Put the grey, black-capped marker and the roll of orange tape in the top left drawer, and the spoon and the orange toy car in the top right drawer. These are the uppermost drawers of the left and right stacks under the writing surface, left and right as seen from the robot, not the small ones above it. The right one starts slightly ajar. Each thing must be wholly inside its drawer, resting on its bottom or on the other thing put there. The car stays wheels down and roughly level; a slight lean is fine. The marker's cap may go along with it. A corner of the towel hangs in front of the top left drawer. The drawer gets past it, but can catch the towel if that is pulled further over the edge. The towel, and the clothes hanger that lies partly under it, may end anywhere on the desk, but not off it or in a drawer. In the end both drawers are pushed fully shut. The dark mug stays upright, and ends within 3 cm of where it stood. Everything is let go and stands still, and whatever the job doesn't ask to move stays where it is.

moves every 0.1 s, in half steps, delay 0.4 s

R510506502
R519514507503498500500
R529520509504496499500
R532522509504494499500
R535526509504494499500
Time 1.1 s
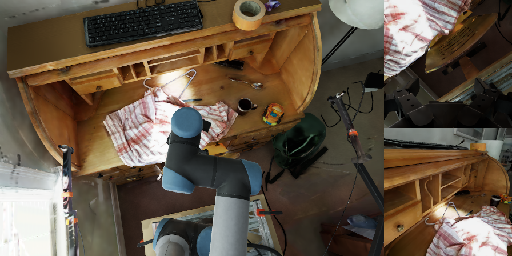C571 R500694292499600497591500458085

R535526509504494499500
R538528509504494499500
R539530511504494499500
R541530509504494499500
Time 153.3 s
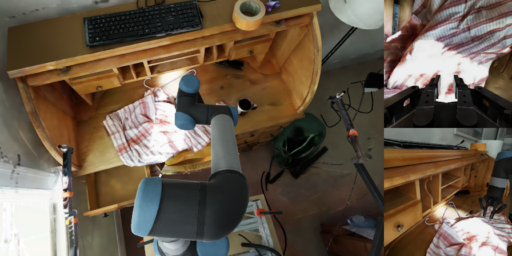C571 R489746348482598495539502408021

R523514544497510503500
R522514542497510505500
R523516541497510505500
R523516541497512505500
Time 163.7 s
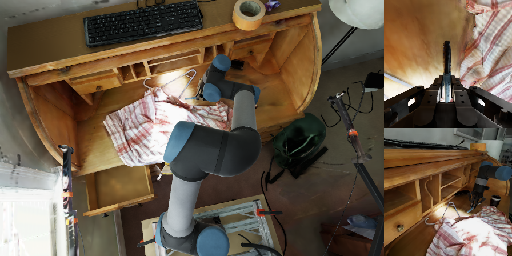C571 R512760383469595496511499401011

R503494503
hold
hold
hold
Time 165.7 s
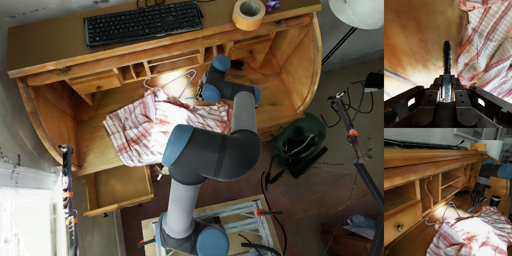C571 R511757381470595497507499400011

R469472468501514499490
R466472468501512499490
R468472470500512497490
R466474468500512497490
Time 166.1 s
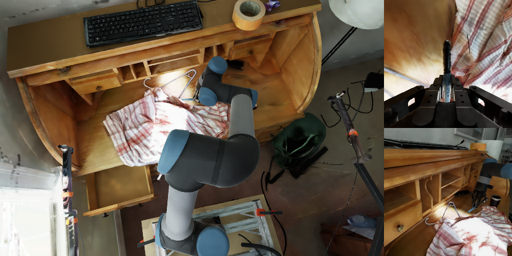C571 R508754378470596499501499400011

R468474467500512497490
R468476467500512497490
R468476467501514499490
R468476467501514499490
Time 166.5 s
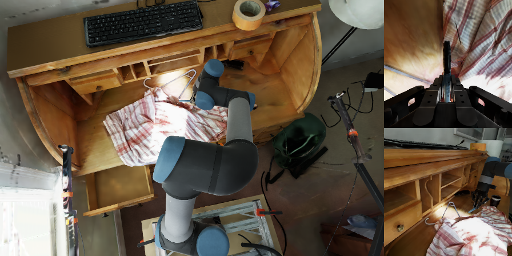C571 R505752374471596500497499400011

R468476467501514499490
R468476464500512497490
R471478467500512497490
R469480466500512497490
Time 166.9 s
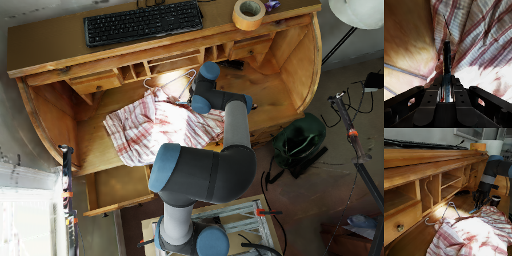C571 R500749370472596501491499400011

R469482466500512497490
R469482466501512499490
R468482464501512499490
R470482463501512499490
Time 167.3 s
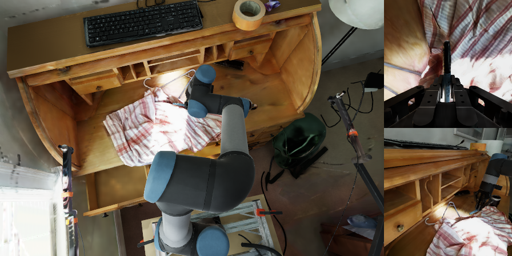C571 R497747366473596503485499401011

R470482463501512499490
R470482463500512497490
R472484466500510497490
R471484464500510497490
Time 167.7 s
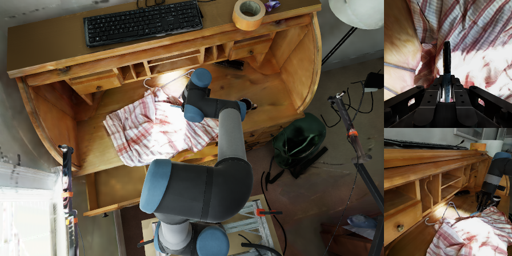C571 R494746362474596504481499402011

R471486464500510497490
R470486463501510499490
R470488463501510499490
R470488463501512499490
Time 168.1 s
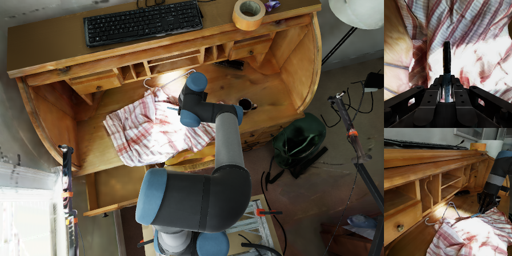C571 R490744358475597505476499403011

R470488463500512500490
R470488460499512499490
R472488463499510499490
R472490463500510497490
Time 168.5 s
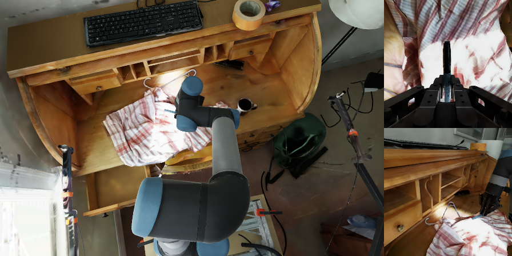C571 R487743353476597506472499404011

R472492463501510499490
R471492462501510499490
R471492462501510499490
R471494459501510499490
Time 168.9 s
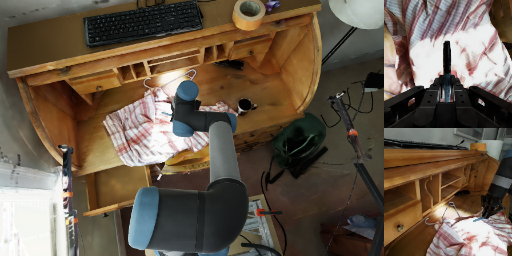C571 R483742349476597507467499406011

R471494459501510499490
R471494459501510499490
R471494462500510497490
R473494460499508499490
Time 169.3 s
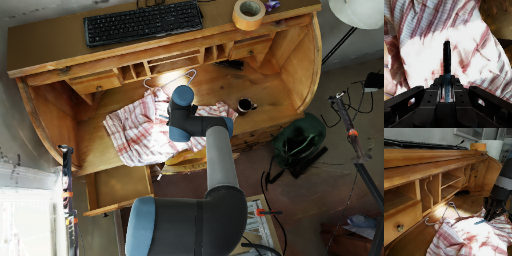C571 R480742344477597508463499407011

R473496460499508499490
R473496460500508500490
R471498459501508499490
R471498459501510499490
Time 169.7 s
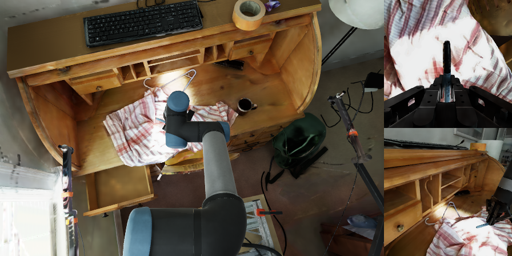C571 R476741339478597509459500409011

R471498459501510499490
R471498459501510499490
R473498460500510500490
R474498459500508500490
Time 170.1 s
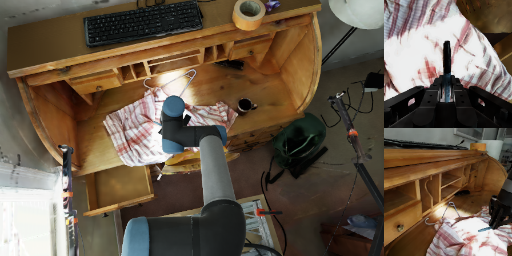C571 R473741334479597509456499410011

R473498457500508500490
R473498457500508497490
R473498457500508497490
R471498459500510497490
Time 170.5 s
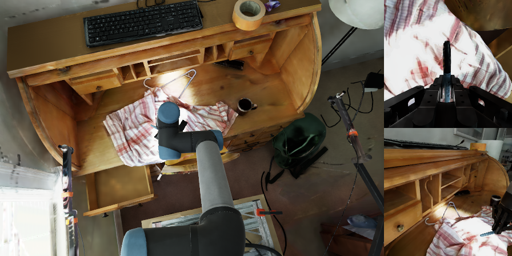C571 R469742329480597510452500412011

R471500459501510499490
R471500459500510500490
R473500457500510500490
R479498468500506500490
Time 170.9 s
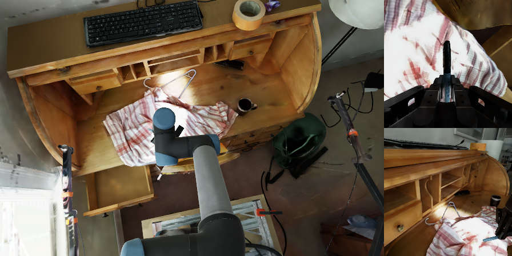C571 R466742324481598511449499414011

R479498468500506500490
R479498468501506499490
R477500465501508499490
R474500462501510499490
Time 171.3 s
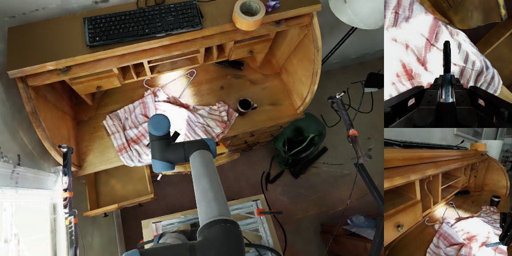C571 R463742319482598511446500416011

R473502460501510499490
R473502460500510500490
R473502460499510499490
R473500460499510499490
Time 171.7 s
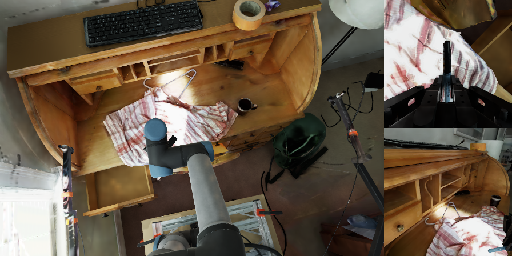C571 R460742315482598512443500418011

R473502460499510499490
R471502459500510500490
R470504460500510500490
R470504460500510500490
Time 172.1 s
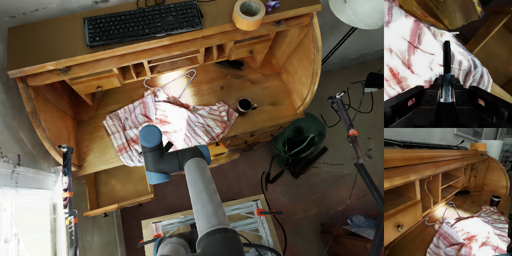C571 R457743310483598512440500420011

R470506460501512499490
R471506462500512497490
R471506462500512497490
R471506462499512499490
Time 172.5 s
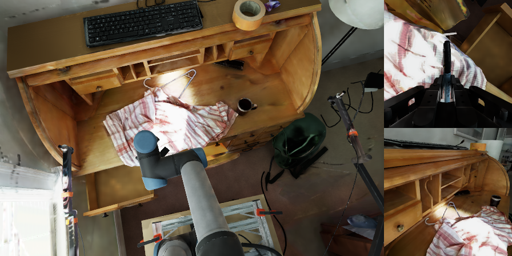C571 R454744305484598512437500423011

R471506462499512499490
R471508462499512499490
R471508462500512500490
R471510462500512500490
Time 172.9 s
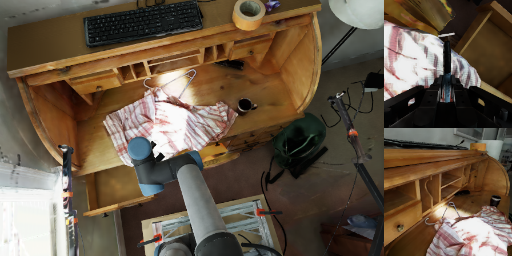C571 R450745301486598513433500426011

R471512462499512499490
R471512462499514499490
R471514462499514499490
R470514463499514499490
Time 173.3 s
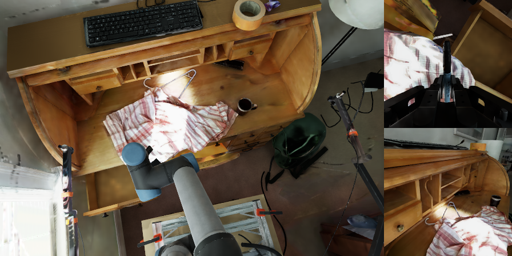C571 R447745297487598513430500429011

R470514463497514500490
R470516463497514500490
R470516463497514500490
R470518463497514500490
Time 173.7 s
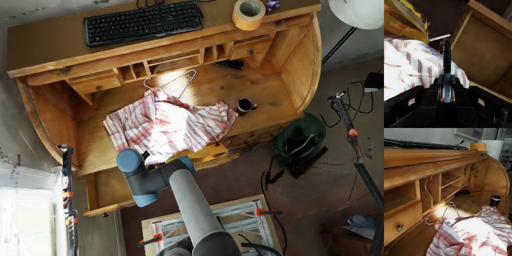C571 R443747292488598514425500433011

R471518464499514499490
R471520464497514497490
R471520464497514497490
R471518467497514497490
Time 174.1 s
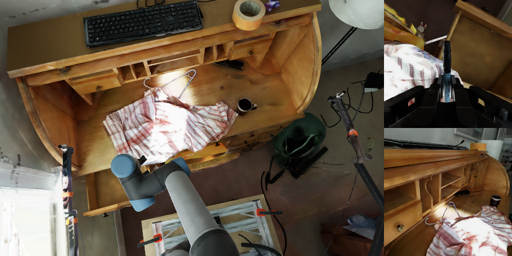C571 R440749287489598513422499438011

R471520470499514499490
R472524471499512499490
R472528474500512500490
R473530476499512501490
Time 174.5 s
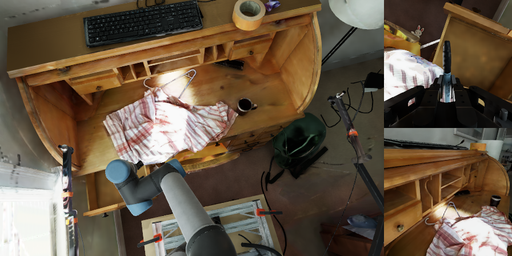C571 R436751283490599513418499443011

R473532476497512500490
R475534474497512500490
R477530477499510499490
R481534482499508499490
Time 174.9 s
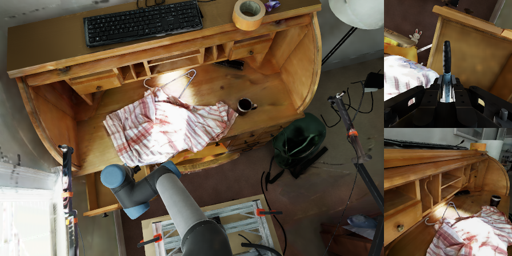C571 R433754279492599513415499447011

R484536488500508500490
R485540492500506500490
R486544494
R489548494501506499490
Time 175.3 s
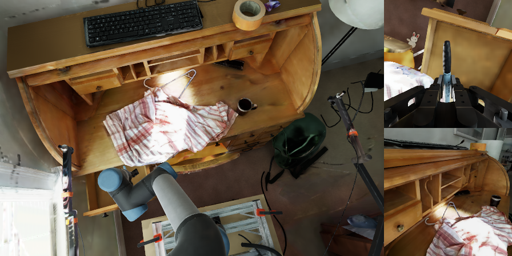C571 R430758276492599512413499451011

R489548494
R491544492
R492544494
R493546495500504500490
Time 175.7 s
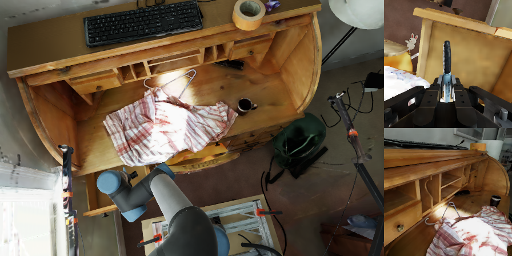C571 R428762275493599512411499453011

R495548497
R494550500
R496550501
R496550501
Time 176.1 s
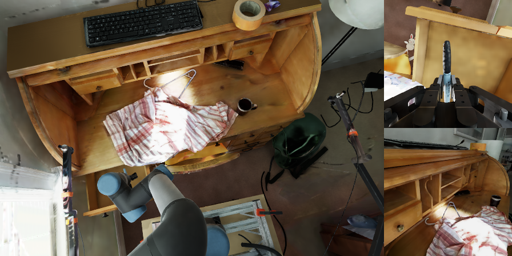C571 R427768275493599513411500455011

R496550501500502497490
R496540498
R496540498
R494540500
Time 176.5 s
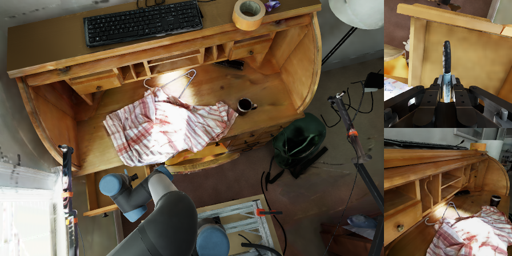C571 R426774275493599513410499456011

R496544501
R494546502500502500490
R494548502
R494548502501504501490
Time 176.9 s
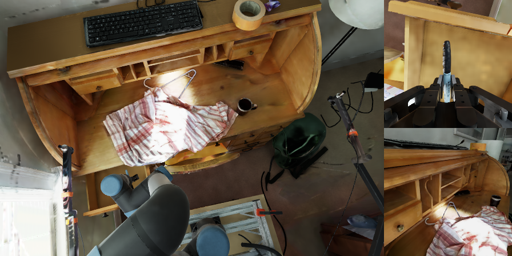C571 R426778275494599513410500457011

R493548501
R493538501
R494540502
R494540502
